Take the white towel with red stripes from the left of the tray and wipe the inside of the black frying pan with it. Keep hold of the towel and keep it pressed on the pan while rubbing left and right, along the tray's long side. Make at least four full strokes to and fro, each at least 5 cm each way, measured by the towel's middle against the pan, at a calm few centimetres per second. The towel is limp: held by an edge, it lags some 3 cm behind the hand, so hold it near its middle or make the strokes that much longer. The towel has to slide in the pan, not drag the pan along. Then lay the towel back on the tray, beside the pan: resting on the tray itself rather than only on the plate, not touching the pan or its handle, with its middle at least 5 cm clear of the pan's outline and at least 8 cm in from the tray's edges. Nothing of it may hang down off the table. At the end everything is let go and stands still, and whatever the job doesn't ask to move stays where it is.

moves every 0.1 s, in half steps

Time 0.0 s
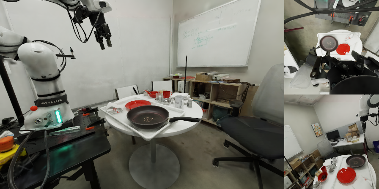C516 R453478413515598512433501574088e335427351

R491526523499498501500
R484552547
R473584578497496503500
R465604599496494504500
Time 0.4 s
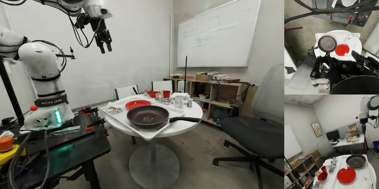C516 R450485419514598511431502573088e337426351

R461616609494494506495
R461618611494494506495
R463618610496494507491
R463618610494494508495
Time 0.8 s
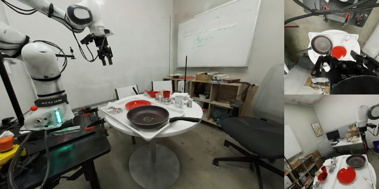C516 R444503435511599509428502569080e345419354

R465618610494494508490
R464620611493494510495
R465620613493494510489
R464622614493492510494
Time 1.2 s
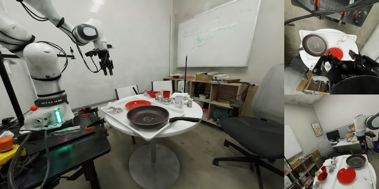C516 R438520450508599506425502566069e359410364

R462624616493492510490
R464622620491494511494
R467624620491494511490
R468628621493496513494
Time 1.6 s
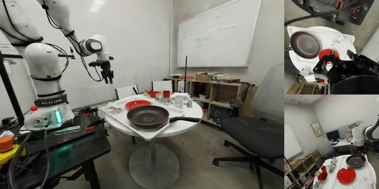C516 R432537464505600503422502562057e375405383

R471636613494496511491
R474642607494496508494
R481638589496496507495
R484632575497498506500
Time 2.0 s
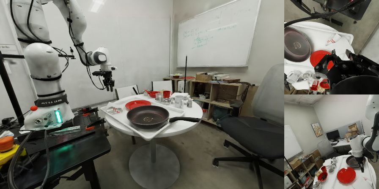C516 R428556477501600500420501560049e393407404

R491612554
R498594538
R505560525
R510532518
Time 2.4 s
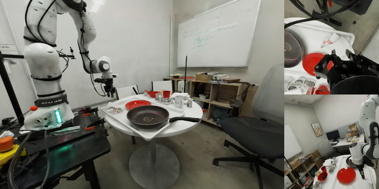C516 R426570481498600500420499559048e403413416

R511510514
R508498511
R507496507
hold
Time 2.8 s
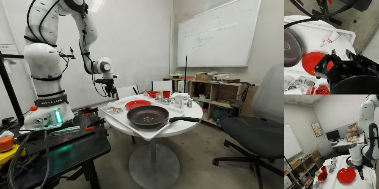C516 R427570483499600500420499560048e405415418

hold
hold
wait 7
R501530501
R506560503
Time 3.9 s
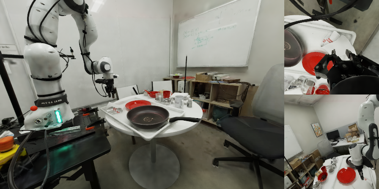C516 R428571482500600500420500560048e405415419

R504558504
R504574510
R507576516
R508574520
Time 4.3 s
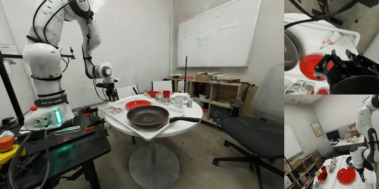C516 R428580482500600500420500560048e409420425

R507560518
R506554517
R507546516
R506540514
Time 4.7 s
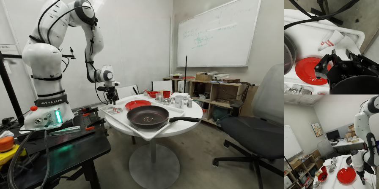C516 R428588482499600499420500560048e411425431

R506536511
R506530511
R506528511
R506526511
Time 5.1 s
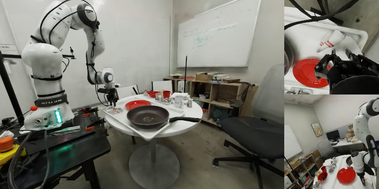C516 R428591482499600499420500560048e412428434

R504524510
R504518510501500499484
R503514509500500500484
R501514507500500500487
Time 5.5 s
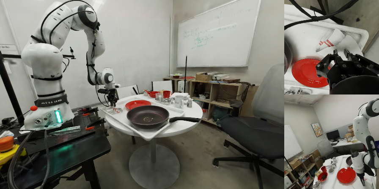C516 R428592483500600500419500559035e412429435

R503516503
R501516501
R501516501
R501516501
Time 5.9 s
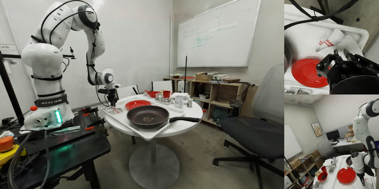C516 R428592484500600500419500559032e412429435

R501514501
R501514501
R501514501
R501514501
R501512501499500501484
R501512501499500501484
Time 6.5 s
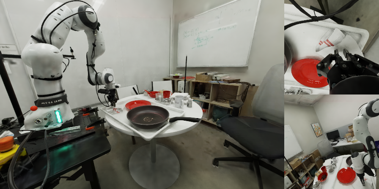C516 R429592484500600500420500559024e413430435

R503510500499500501471
R500510497499500501481
R499506499499500501484
R497504500499500501490
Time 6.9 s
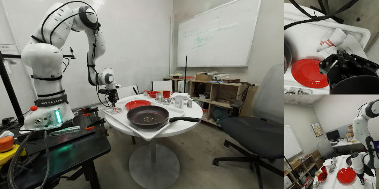C516 R429593484500600500420500560010e413430435

R497502500500500500490
R497500500500500500490
R497500500
R497500500
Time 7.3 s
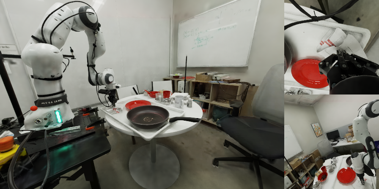C516 R429593484500600500420500560010e413430436

R497500500
R497500500
R497500500
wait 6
R499470499
R499440499
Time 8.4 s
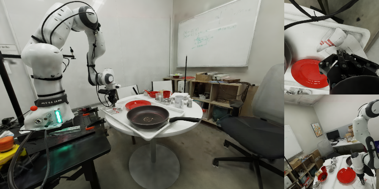C516 R429593484500600500420500560010e412429435

R500394497
R501350496
R519320482
R533306465
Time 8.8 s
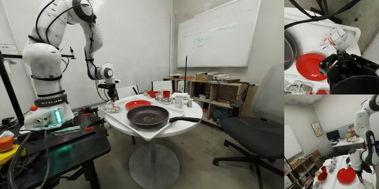C516 R429582487500600500420500560010e410423428

R558320440
R577340418
R594378402
R605408393
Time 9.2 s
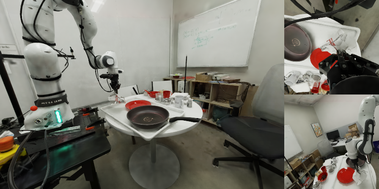C516 R440561480500600500421500561010e403411411

R612440392
R617460393
R618472398
R618478400
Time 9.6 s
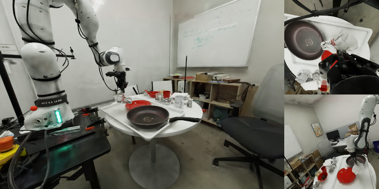C516 R458556465501600499421501561010e403409404

R622478407501498504490
R625478413
R626488417
R629498420
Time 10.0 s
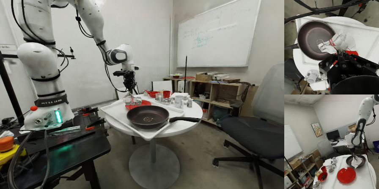C516 R479555449501600498421502561010e409410401

R621528426
R615554431
R592588448
R577612467
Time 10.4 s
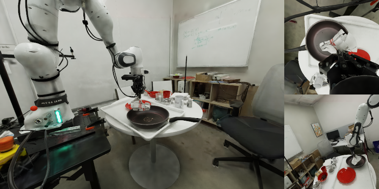C516 R492561438500600497421502561010e418414401

R554618486
R538616499506498500490
R528596506
R524578507
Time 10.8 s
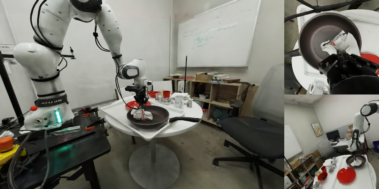C516 R496580435499600497421501561010e433426406

R523558506
R523544506
R521532504
R521524504
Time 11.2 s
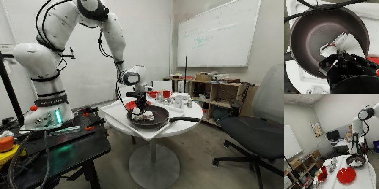C516 R497591436499600498421500561010e439433409

R520518503
R518516504
R517512503
R517510503
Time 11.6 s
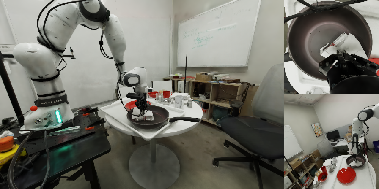C516 R497593436499600498421500561010e440434410

R516508502
R516506502
R516506502
R516506502
R516506502
R516506502
R516506502
R516506502
R516506502
R516506502
R514506503
R517508494
R520510489
R527512479
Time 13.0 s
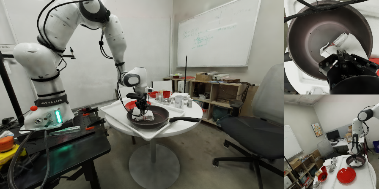C516 R497593436499600498421501561010e440434410

R534514469
R538516462
R540516461
R537516461
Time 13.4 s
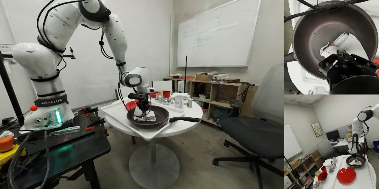C516 R501593432500600498421501561010e442435408

R534516463
R533516465
R533516465
R533516465
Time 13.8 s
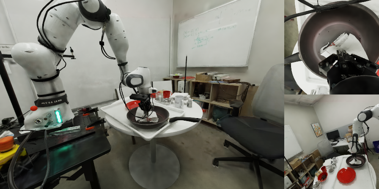C516 R504593429501600499421502561010e443436406

R531516463
R530516465
R529516466
R524516470
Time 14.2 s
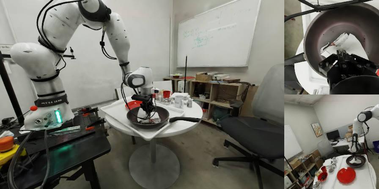C516 R508593426502600499421502561010e444436404

R520516472
R503516486
R487516499
R470516513
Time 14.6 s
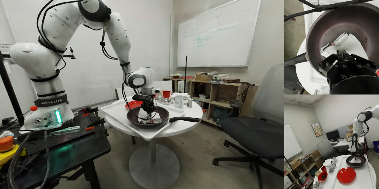C516 R510593425502600499421502561010e445437404

R456516524
R447516532
R440516536
R436516538
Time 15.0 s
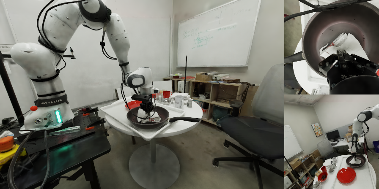C516 R507593428502600499420502560010e444436405

R436516535503502506490
R436516532503504506490
R436516529501504507490
R436516529501504507490
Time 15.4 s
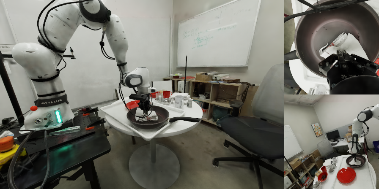C516 R504593432502600499420502560010e442436408

R436516529501502507490
R438516528500502506490
R439516526500502506490
R442516521500504506490
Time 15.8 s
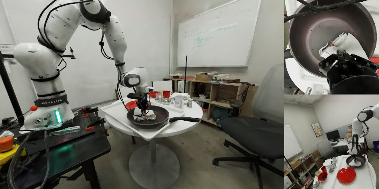C516 R499593437502600499420502560010e441435410

R446516517501504507490
R465516501503504506490
R482516487503502506490
R497516475501502507490
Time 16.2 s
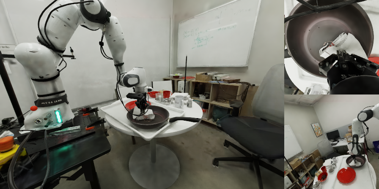C516 R498593439502600499420503560010e440435411

R512516463501502507490
R522516453501502507490
R529516449501500507490
R530516451501500507490
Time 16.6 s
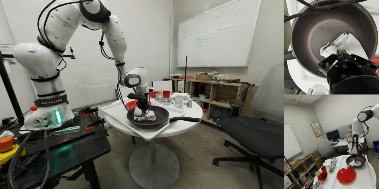C516 R501593434502600499421503561010e441435409

R529516455503500506490
R527516459503500506490
R527516462503498506490
R527516462503498506490
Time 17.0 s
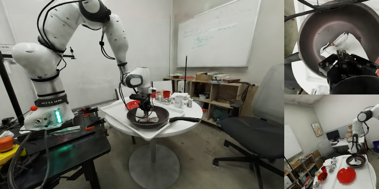C516 R504593430502600499421503562010e442436407

R529516463503498506490
R529516463503498506490
R529516463503498506490
R523516469503498506490
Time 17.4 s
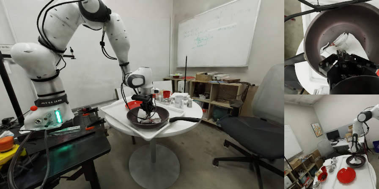C516 R509593426502600498421503562010e444437405

R519516473503498506490
R500516489503498506490
R484516501503498506490
R469516514503498506490
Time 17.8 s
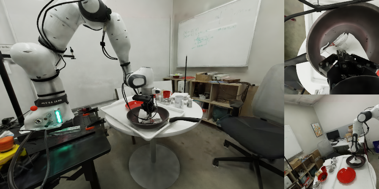C516 R510593425502600498421502562010e444437404

R455516525503498506490
R445516535503498506490
R436516541
R432516542
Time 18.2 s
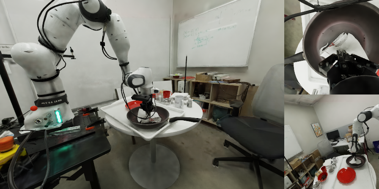C516 R507593428502600499420503560010e444437406

R432516539503500506490
R433516535503502506490
R436516532503502506490
R436516529503502506490
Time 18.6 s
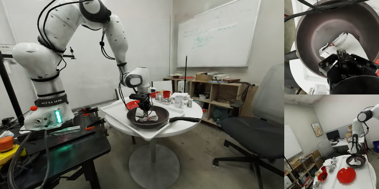C516 R504593432503600499420503560010e442436408

R436516529501502507490
R436516529501502507490
R436516529501502507490
R442516524501502507490
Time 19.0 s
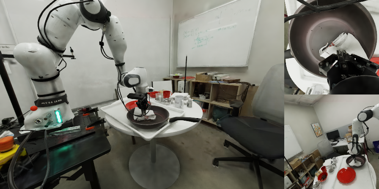C516 R499593437502600499420502560010e441435410

R445516518501502507490
R465516501501504507490
R480516489501504507490
R496516476501504507490
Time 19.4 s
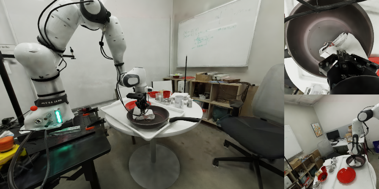C516 R498593438502600499420502560010e440435411

R510516465501504507490
R521516456501502507490
R527516451501502507490
R530516451501500507490
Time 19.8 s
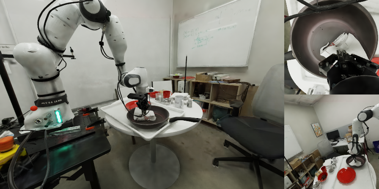C516 R500593435502600499421502561010e441435409

R529516455
R529516458
R527516462
R527516462
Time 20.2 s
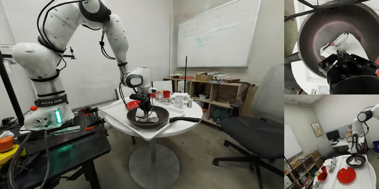C516 R505593430502600499421502562010e443436407

R524516465
R521516470
R519516473
R517516475
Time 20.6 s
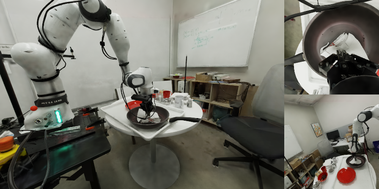C516 R508593427501600498421502562010e444437405

R517516475
R514516477
R514516477
R514516477
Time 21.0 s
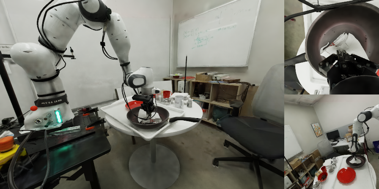C516 R509593425501600498421502562010e444437404

R511516480
R509516483
R506516486
R504516487
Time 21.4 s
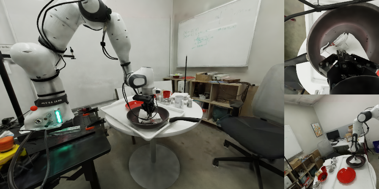C516 R510593424501600498421502562010e445437404

R503516489
R503516489
R503516489
R503516489
R503516489
R503516489
R503516489
R503516489
R503516489
R492514497
R480512503
R465510515
R452508528
R442508535
R435508542
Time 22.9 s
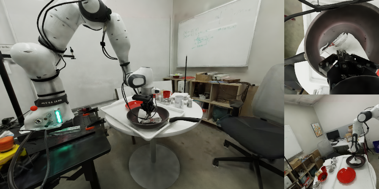C516 R508593427501600498420502561010e444437405

R433508541
R435508536
R438508534
R440508531
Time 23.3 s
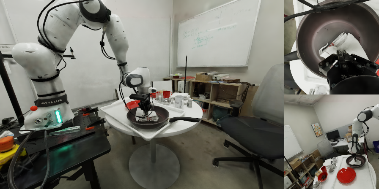C516 R504593431502600499420502560010e442436407

R442508529
R442508529
R442508529
R443508528
